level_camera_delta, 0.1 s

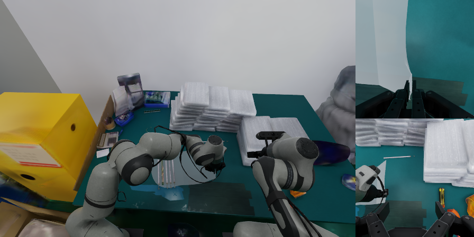R 404 761 455, 2 89 46, 100 -1 -2, 88. L 231 1041 508, 15 99 0, 98 -15 10, 9. Camera 1153, -1 72 69, 100 1 0

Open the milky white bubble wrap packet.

L513529503501500499492
